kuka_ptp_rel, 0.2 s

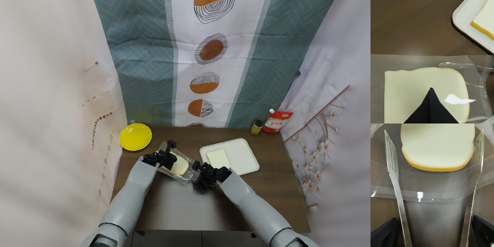R joints -10 -11 33 56 13 -13 33, 516 -16 30, 30 54 -78, 87 -48 0, 85. L joints 11 13 -21 -59 1 21 31, 598 108 84, 46 -51 -73, -62 -77 15, 0. Torso joints -30. Base. Camera 159 59 1003, 59 -1 -81, -1 -100 1

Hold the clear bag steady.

R: PTP_REL {A1 -0.24, A2 0.22, A3 -0.24, A4 -1.59, A5 -0.52, A6 3.24, A7 -0.06}
R: GRIP(85.7)
